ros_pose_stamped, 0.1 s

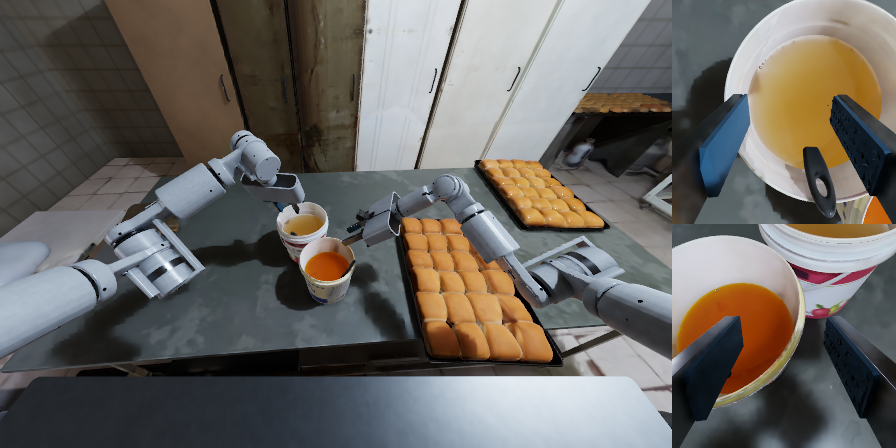R 549 -44 208, 16 68 -72, 96 -27 -5, 49. L 650 159 232, 37 -12 -92, -20 -98 5, 50. Base. Camera 60 0 752, 71 0 -71, 0 -100 0
right_pose: {position: {x: 0.5489, y: -0.0436, z: 0.2079}, orientation: {x: -0.745, y: -0.552, z: -0.285, w: 0.243}}
right_gripper: {position: 0.0494}
left_pose: {position: {x: 0.6501, y: 0.1592, z: 0.2318}, orientation: {x: 0.975, y: -0.092, z: 0.195, w: 0.045}}
left_gripper: {position: 0.0495}
base: {forward: 0.0000, left: 0.0000, turn_left: 0.000}

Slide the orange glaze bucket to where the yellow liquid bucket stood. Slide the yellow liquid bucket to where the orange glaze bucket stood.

right_pose: {position: {x: 0.5488, y: -0.0436, z: 0.2078}, orientation: {x: -0.745, y: -0.552, z: -0.285, w: 0.243}}
right_gripper: {position: 0.0497}
left_pose: {position: {x: 0.6500, y: 0.1593, z: 0.2317}, orientation: {x: 0.975, y: -0.091, z: 0.195, w: 0.045}}
left_gripper: {position: 0.0497}
base: {forward: 0.0069, left: 0.0012, turn_left: 0.019}
